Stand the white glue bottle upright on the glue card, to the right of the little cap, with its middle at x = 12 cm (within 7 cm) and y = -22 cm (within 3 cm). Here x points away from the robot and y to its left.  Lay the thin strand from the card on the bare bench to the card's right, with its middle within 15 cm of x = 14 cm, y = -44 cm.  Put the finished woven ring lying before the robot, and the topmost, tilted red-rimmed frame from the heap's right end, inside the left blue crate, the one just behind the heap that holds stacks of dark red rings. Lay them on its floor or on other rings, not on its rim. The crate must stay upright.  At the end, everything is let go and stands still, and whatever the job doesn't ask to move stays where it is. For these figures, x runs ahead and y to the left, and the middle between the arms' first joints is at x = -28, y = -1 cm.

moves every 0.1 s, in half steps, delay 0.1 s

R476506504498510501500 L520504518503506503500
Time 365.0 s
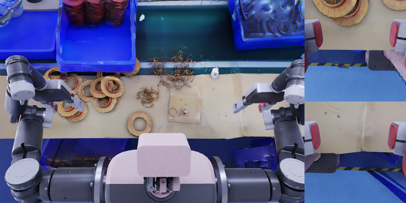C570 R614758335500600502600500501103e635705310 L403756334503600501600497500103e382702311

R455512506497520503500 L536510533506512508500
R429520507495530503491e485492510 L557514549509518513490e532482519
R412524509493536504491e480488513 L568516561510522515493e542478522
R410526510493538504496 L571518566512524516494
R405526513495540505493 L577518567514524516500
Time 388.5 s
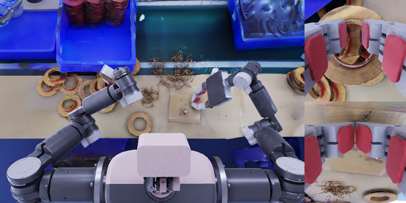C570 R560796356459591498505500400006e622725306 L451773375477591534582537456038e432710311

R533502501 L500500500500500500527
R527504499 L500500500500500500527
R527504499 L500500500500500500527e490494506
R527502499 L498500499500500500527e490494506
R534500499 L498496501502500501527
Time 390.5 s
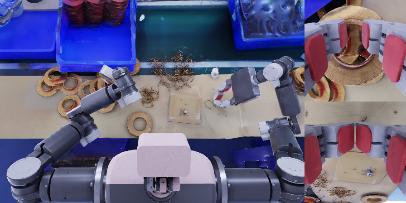C570 R587789358459591499504501400006e636718304 L451773375478591534582536456038e430711311

R500490506505488495508 L493482490502498486527
R502482515511474491508 L483464479504496472527
R504474522518462486512 L473448470504494457527
R505468528521452483512 L469436462505494445528
R504464530522448481513 L465432469507492444528
R504462530522450481510 L463432475507490444528
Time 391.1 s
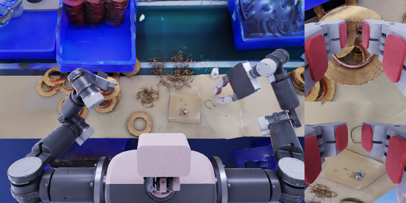C570 R588783362470595500537512408028e633711309 L446760368509592537592507461038e419717311

R505464528524450482513 L457424498508486471527e466478511
R505464528524448482510 L448414521507480496527e477440529
R504466530522448481514 L447410539509480507527
R504466530522450481510 L447414548507480510527
R506468531524450482513 L449432565507480510527
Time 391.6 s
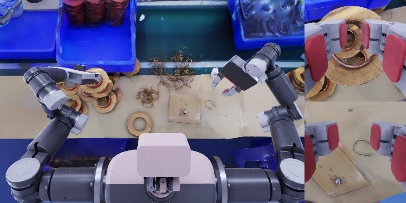C570 R589773370486598511581518444056e630702314 L432737372515587546597496476038e410708315

R507472533524448482510 L450448582508480508527
R508478540522448481512 L455478593507486504527
R508480546522450481508 L466500599506490500527e456484500
R512484555522450481510 L465512602506490500527
R512492560521452483507 L466512599506490502527
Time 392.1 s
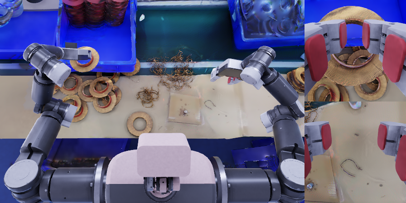C570 R590767382493596528599509494079e631699314 L422732398507584554599499489038e403697317

R511496551516462486506 L468512599506490502527
R511500536511474489500 L470510600506490500527
R505500520505486495500 L469514602506490500527
R503500505 L470516600506490500527
L476548578502492501527
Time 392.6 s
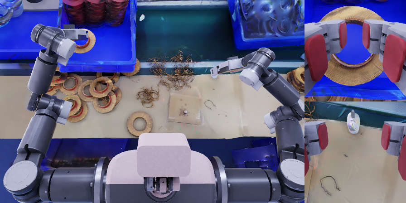C570 R593767390494593535599500516085e633699313 L414736426501580560600499499039e401692317

L482578555498496501527
L492600527496498501527
L497604510496500499526
L501608504496500499526
L501604504496500501527
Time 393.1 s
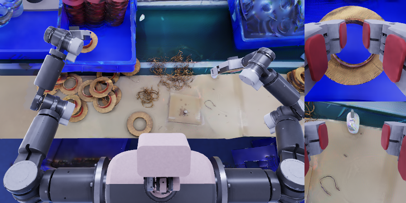C570 R593767390494593535599500516085e633699313 L412760434500581558600499501039e404694318

L499584502496500501527
L500560500496500501526
L500540500498500499526
L500528500500500500526e494512498
L499528502500500500527
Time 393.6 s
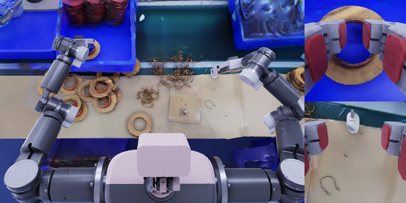C570 R593767390494593535599500516085e633699313 L412774434500583556600499501039e405698317

L498528501499502502527
L500516500500502500479
L501504498500500500479
L500500500500500500492
L500500500500500500510
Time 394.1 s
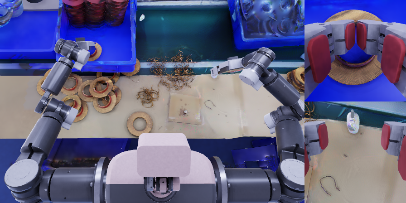C570 R593767390494593535599500516085e633699313 L412778435500583556600500501025e404700317

hold
hold
L500500500500500500506
hold
hold
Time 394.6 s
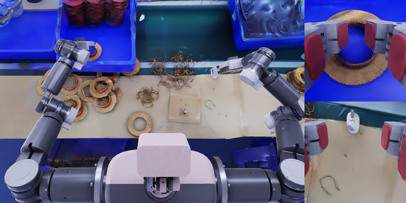C570 R593767390494593535599500516085e633699313 L412778435500583556600500501028e404700317

hold
L500500500500500500506
hold
hold
L500500500500500500508
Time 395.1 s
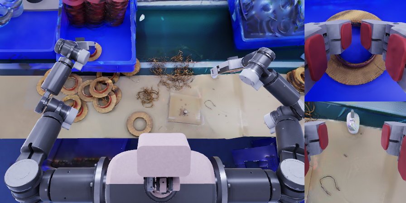C570 R593767390494593535599500516085e633699313 L412778435500583556600500501031e404700317

hold
hold
L500500500500500500505
L500500500500500500506
hold
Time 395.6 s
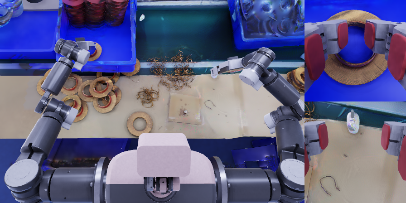C570 R593767390494593535599500516085e633699313 L412778435500583556600500501027e404700317

hold
L500500500500500500508
hold
hold
L500500500500500500506
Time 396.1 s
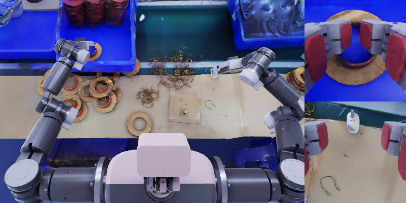C570 R593767390494593535599500516085e633699313 L412778435500583556600500501029e404700317

L500500500500500500505
hold
L500500500500500500506
L500500500500500500505
hold
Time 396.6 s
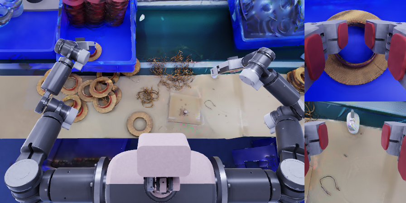C570 R593767390494593535599500516085e633699313 L412778435500583556600500501028e404700317

hold
L500500500500500500508
hold
hold
L500500500500500500507
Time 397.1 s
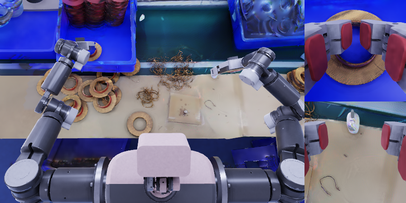C570 R593767390494593535599500516085e633699313 L412778435500583556600500501026e404700317

hold
hold
L500498500500500500505
L500500500500500500506
hold
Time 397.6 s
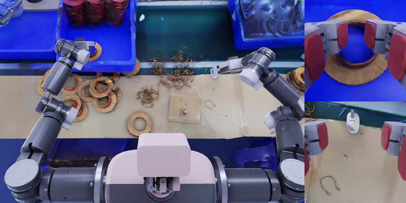C570 R593767390494593535599500516085e633699313 L412778435500583556600500501029e404700317

hold
L500500500500500500509
hold
hold
L500500500500500500507
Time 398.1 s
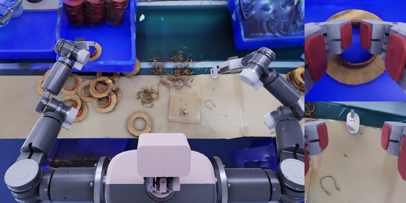C570 R593767390494593535599500516085e633699313 L412778435500583556600500501032e404700317

hold
hold
L500500500500500500505
L500500500500500500505
hold
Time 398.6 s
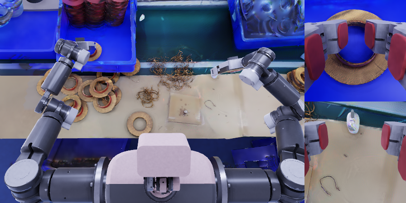C570 R593767390494593535599500516085e633699313 L412778435500583556600500501029e404700317

hold
L500500500500500500508
hold
hold
L500500500500500500506
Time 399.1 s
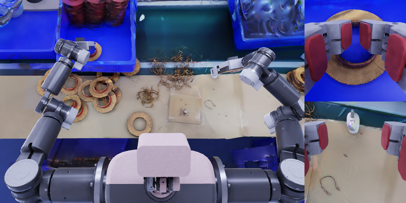C570 R593767390494593535599500516085e633699313 L411778435500583556600500501030e404700317

hold
hold
L500500500500500500505
L500500500500500500506
hold
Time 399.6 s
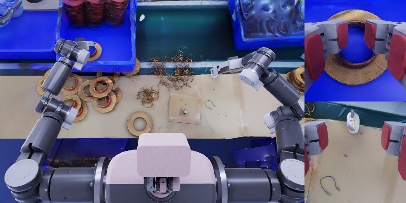C570 R593767390494593535599500516085e633699313 L411778435500583556600500501027e404700317

hold
L500500500500500500508
hold
hold
L500500500500500500507
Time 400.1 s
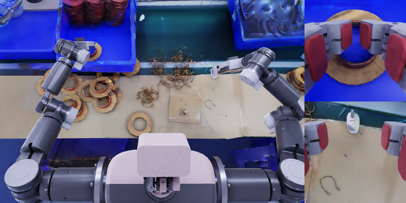C570 R593767390494593535599500516085e633699313 L411778435500583556600500501031e404700317

hold
hold
L500500500500500500506
hold
hold
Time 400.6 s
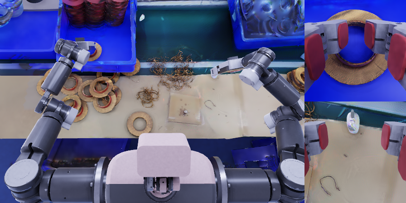C570 R593767390494593535599500516085e633699313 L411778435500583556600500501027e404700317

hold
L500500500500500500507
hold
hold
L500500500500500500507
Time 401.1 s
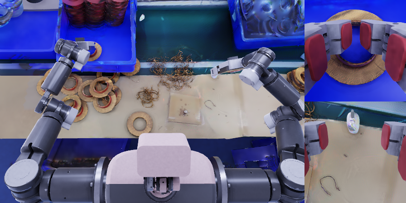C570 R593767390494593535599500516085e633699313 L411778435500583556600500501031e404700317

hold
hold
L500500500500500500505
L500500500500500500506
hold
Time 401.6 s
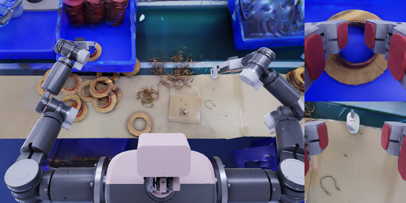C570 R593767390494593535599500516085e633699313 L411778435500583556600500501025e404700317

hold
L500500500500500500508
hold
hold
L500500500500500500508
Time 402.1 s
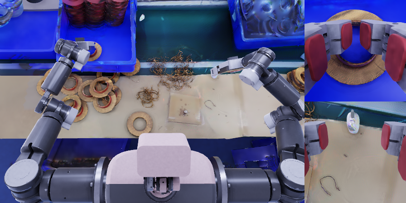C570 R593767390494593535599500516085e633699313 L411778435500583556600500501031e404700317

hold
hold
L500500500500500500506
hold
hold
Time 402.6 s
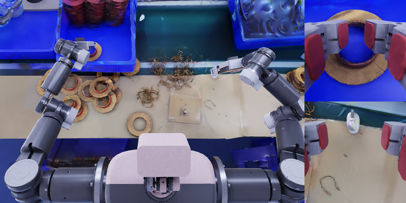C570 R593767390494593535599500516085e633699313 L411778435500583556600500501024e404700317

hold
L500500500500500500508
hold
hold
L500500500500500500507
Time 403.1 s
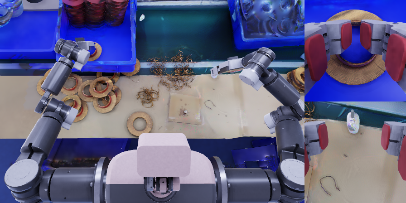C570 R593767390494593535599500516085e633699313 L411778435500583556600500501031e404700317

hold
hold
L500500500500500500505
hold
hold
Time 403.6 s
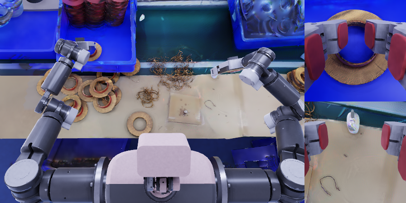C570 R593767390494593535599500516085e633699313 L411778435500583556600500501029e404700317

hold
L500500500500500500508
hold
hold
L500500500500500500506
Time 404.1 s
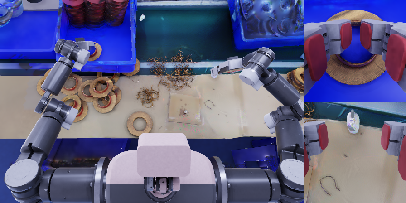C570 R593767390494593535599500516085e633699313 L411778435500583556600500501030e404700317

hold
hold
hold
L500500500500500500506
hold
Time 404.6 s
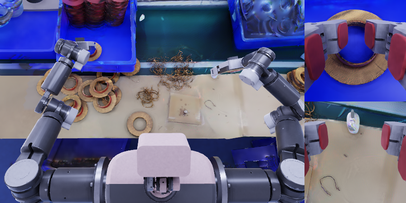C570 R593767390494593535599500516085e633699313 L411778435500583556600500501030e404700317

hold
L500500500500500500508
hold
hold
L500500500500500500507
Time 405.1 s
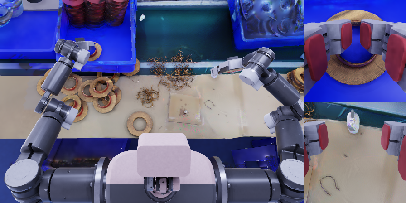C570 R593767390494593535599500516085e633699313 L411778435500583556600500501026e404700317

hold
hold
L500500500500500500506
hold
hold
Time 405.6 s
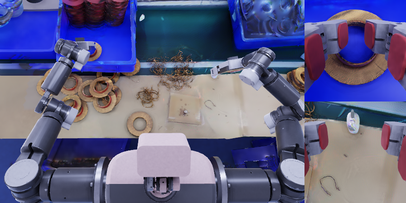C570 R593767390494593535599500516085e633699313 L411778435500583556600500501025e404700317

hold
L500500500500500500509
hold
hold
L500500500500500500507
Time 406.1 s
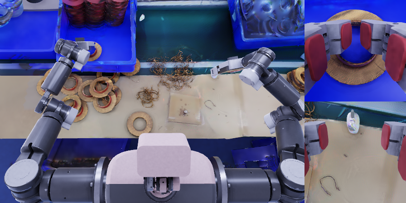C570 R593767390494593535599500516085e633699313 L411778435500583556600500501026e404700317

hold
hold
L500500500500500500505
hold
hold
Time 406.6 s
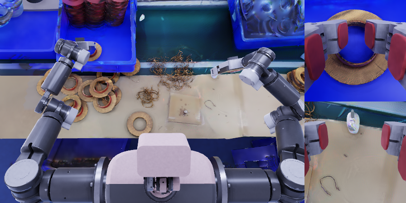C570 R593767390494593535599500516085e633699313 L411778435500583556600500501028e404700317

hold
L500500500500500500506
hold
hold
L500500500500500500508
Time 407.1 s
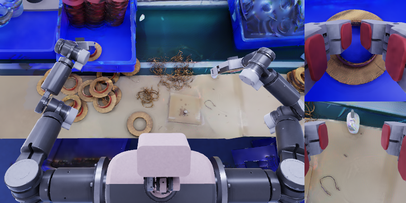C570 R593767390494593535599500516085e633699313 L411778435500583556600500501032e404700317

hold
hold
L500500500500500500506
hold
hold
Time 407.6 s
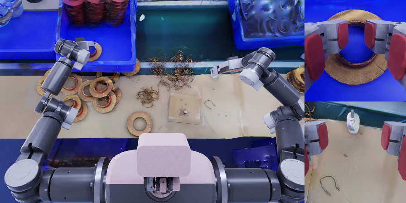C570 R593767390494593535599500516085e633699313 L411778435500583556600500501027e404700317

L500500500500500500505
hold
hold
hold
L498500499500500500508
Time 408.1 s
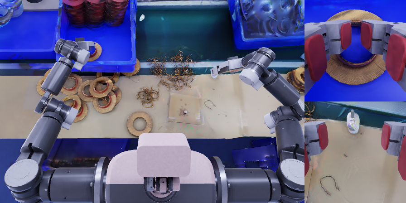C570 R593767390494593535599500516085e633699313 L411778435500583556600500501032e404700317

hold
hold
L500500500500500500508
hold
hold
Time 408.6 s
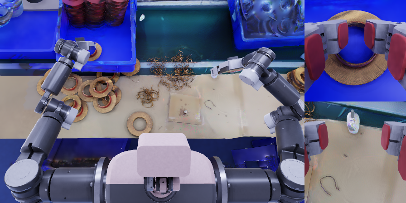C570 R593767390494593535599500516085e633699313 L412778435500583556600500501026e404700317

L500500500500500500505
hold
hold
L500500500500500500505
L500500500500500500507
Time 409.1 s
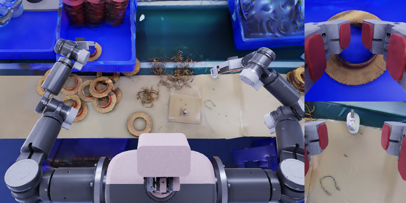C570 R593767390494593535599500516085e633699313 L411778435500583556600500501028e404700317

hold
hold
L500500500500500500507
hold
hold
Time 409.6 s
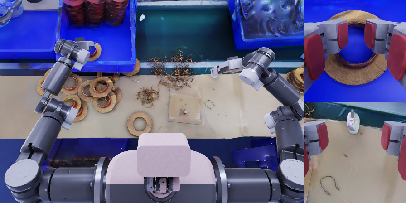C570 R593767390494593535599500516085e633699313 L411778435500583556600500501027e404700317

L500500500500500500506
hold
hold
hold
L500500500500500500506
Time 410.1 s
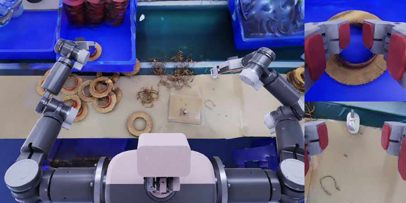C570 R593767390494593535599500516085e633699313 L411778435500583556600500501032e404700317

hold
hold
L500500500500500500508
hold
hold
